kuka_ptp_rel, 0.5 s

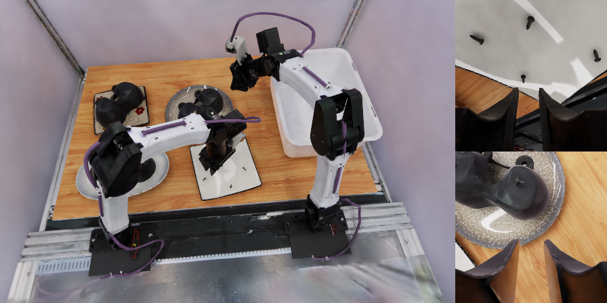R joints 16 110 95 -29 -35 -28, 460 -89 175, 40 70 -59, 86 -50 -1, 30. L joints -57 112 87 -62 -3 -12, 189 14 66, 6 -2 -100, -71 -70 -3, 20. Camera -166 -18 847, 47 -3 -88, -8 -100 -1

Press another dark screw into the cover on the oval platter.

R: GRIP(30.0)
L: PTP_REL {A1 0.34, A2 6.84, A3 4.78, A4 -3.10, A5 0.72, A6 0.58}
L: GRIP(20.7)
